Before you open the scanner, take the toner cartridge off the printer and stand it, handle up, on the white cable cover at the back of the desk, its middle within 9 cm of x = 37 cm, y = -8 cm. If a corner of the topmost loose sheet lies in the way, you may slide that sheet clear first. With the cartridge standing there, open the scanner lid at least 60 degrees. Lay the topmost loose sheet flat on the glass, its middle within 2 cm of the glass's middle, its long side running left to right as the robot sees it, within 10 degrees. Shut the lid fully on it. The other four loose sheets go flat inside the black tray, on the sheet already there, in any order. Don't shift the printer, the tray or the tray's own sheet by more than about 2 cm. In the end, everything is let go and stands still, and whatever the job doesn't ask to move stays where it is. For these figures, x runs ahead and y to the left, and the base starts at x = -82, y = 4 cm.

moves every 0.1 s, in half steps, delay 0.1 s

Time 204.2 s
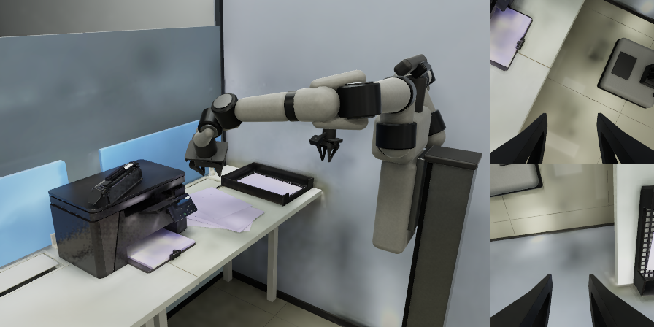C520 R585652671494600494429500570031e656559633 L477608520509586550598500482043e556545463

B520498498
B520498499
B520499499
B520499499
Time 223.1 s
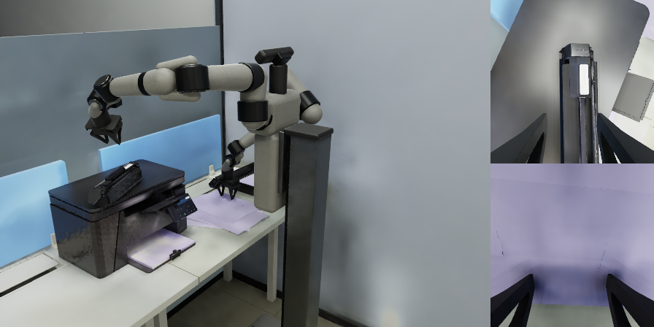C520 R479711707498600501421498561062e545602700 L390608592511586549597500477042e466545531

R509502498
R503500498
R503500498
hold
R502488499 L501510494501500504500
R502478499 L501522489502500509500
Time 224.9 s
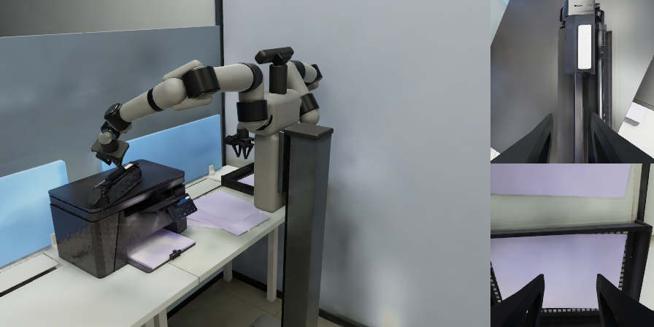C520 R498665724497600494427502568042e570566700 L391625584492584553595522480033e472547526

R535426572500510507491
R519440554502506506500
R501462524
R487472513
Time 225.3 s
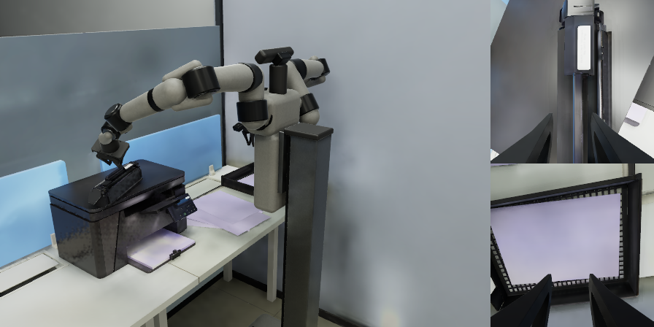C520 R508656736495600493433502574031e576560697 L392625584492584553595522479033e472547526

R480476507504496505500
R480476507504496505500
R480476507504496505500
R482476509504498505500
R485480507
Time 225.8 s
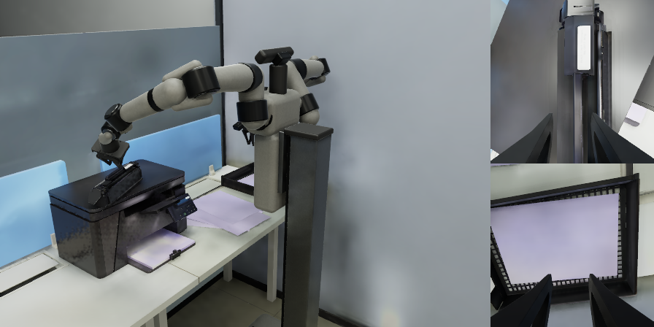C520 R507655737494600494433501574031e576560696 L392625584492584553595522479033e472547526

R493490500
R497494500
R497494500
R497496500
R497496500
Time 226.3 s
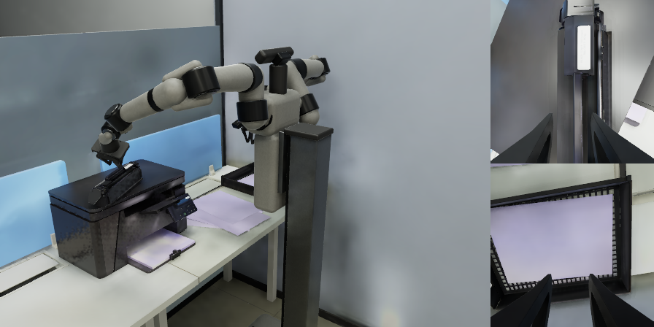C520 R506653738493600494432500574031e576560696 L392625584492584553595522479033e472547526

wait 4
L500504500
L500512500
L502522499
L502530496
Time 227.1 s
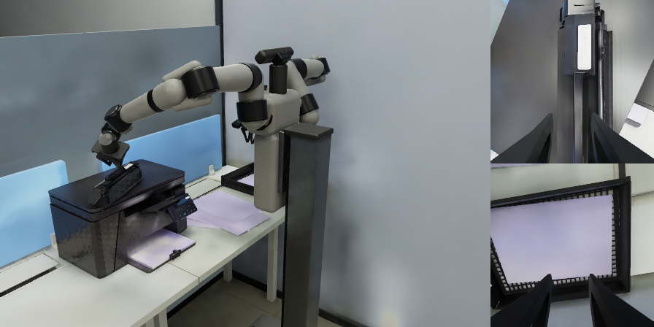C520 R506653738493600494432499574031e576560696 L392626584491584554595523480033e471547526

L503534498
L499530496500502500500
L496518495
L496510495
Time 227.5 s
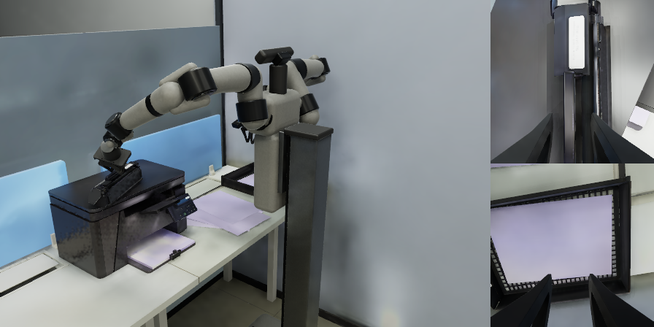C520 R506653738493600494432499574031e576560696 L392632585492584554595523478033e469548527

L498502497497498500489
L498500497497498500489
L498500497500498500493
L496500495
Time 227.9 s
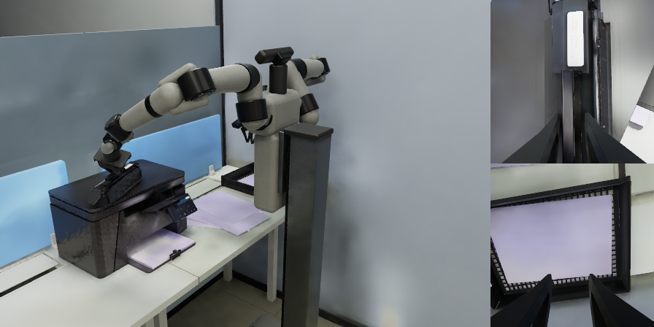C520 R506653738493600494433499574031e576560696 L392633584492584554595523478022e469548527

hold
L496496498
L499498498500500500487
L499498498500500500487
L502498499499500498492
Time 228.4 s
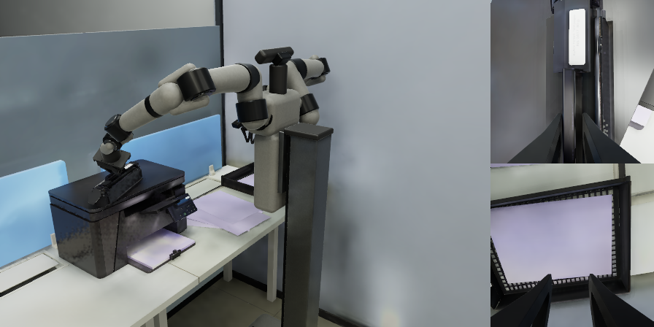C520 R506653738493600494433499574031e576560696 L392633584492584554595523479017e469548527

L500498500500500500492
L500498500500500500492
L502498499500500500484
hold
hold
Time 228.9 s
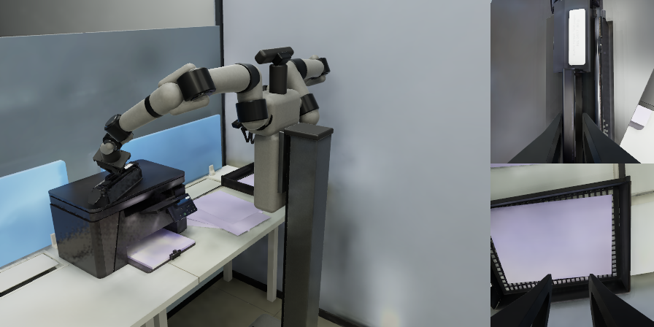C520 R506653738493600494433499574031e576560696 L392633584492584554595523479017e469548527

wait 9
L500492500
L500486500
L500470500
L501454502
L501442524501502502490
L499434548504504505490
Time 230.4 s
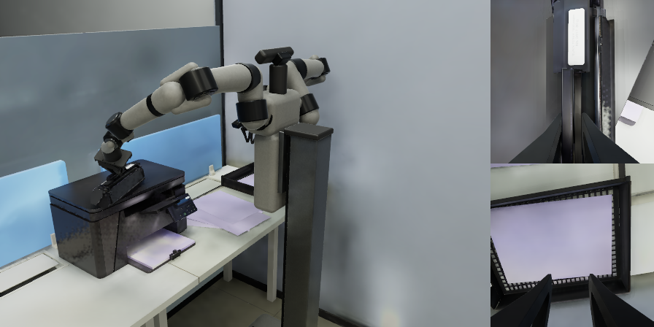C520 R506653738493600494433499574031e576560696 L394632583494585552596519478016e470548526

L510440585505508506490
L517450608506510508490
L524464630505512506490
L525470635505512506490
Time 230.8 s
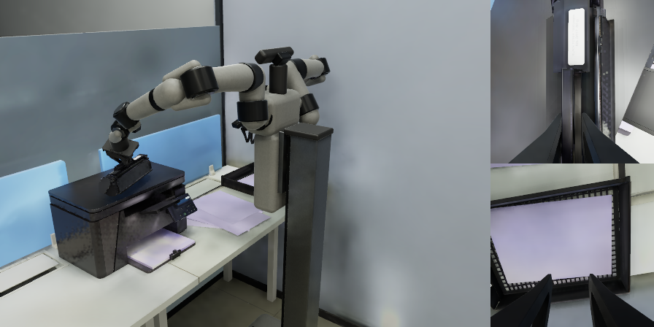C520 R506653738493600494432499574031e576560696 L399628596497586551595518475016e470547527

L527470638506512508490
L527468638508512507490
L529468639506512508490
L529470639506512508490
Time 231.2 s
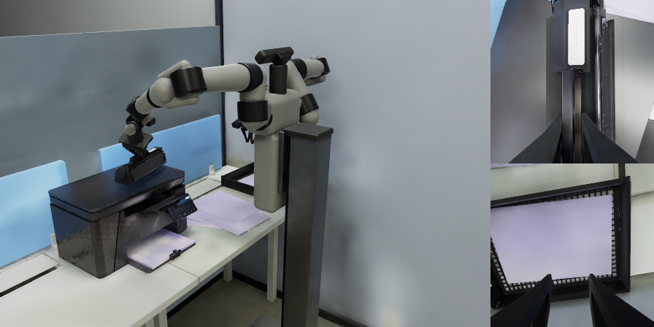C520 R506653738493600494432499574031e576560696 L406628619500586552593518469016e462548534

L533470638506512505490
L534472640506512505490
L536476639506512505490
L536480636505512504490
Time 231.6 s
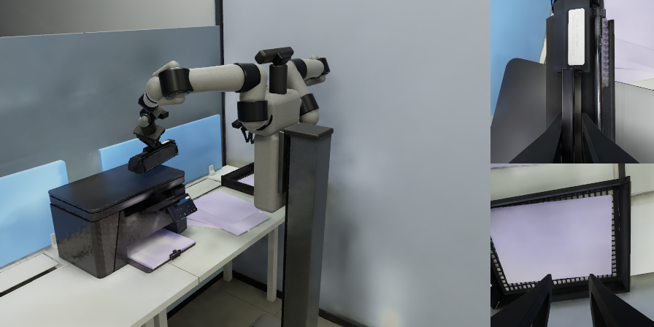C520 R506653738493600494432499574031e576560696 L414627643503585552591519462016e452550546

L532480634505510504490
L529476634506510505490
L535476637506510505490
L537478638505510504490
